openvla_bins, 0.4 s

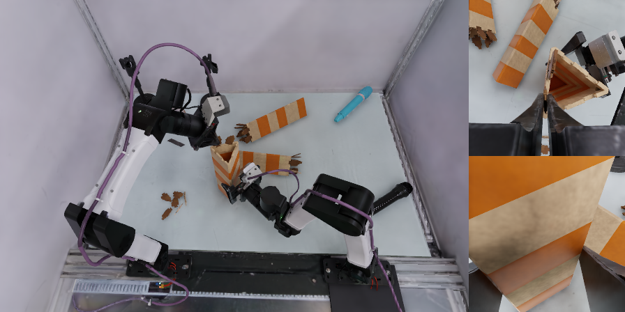R -6 74 975, -66 -61 44, 75 -58 33, 73. L -50 -45 819, 76 10 64, 34 78 -53, 2. Camera 963, -4 -53 -85

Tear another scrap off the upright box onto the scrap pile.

128 128 128 129 129 127 199 127 121 115 122 86 70 0
